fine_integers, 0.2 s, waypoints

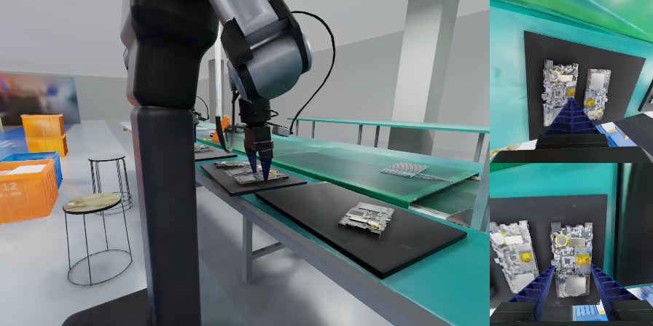R 195 -139 31, 17 -3 -98, -14 -99 0, 71. L 220 505 53, 19 -28 -94, 13 -94 31, 0. Camera -213 -724 232, 50 83 -23, 86 -52 0
19523,-13935,3083,31061,-2257,2702,7113,22032,50508,5269,28200,2240,2381,0

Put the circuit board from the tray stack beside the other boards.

19498,-13944,2691,31049,-2243,2686,3024,21664,54213,5339,28336,2473,2442,0
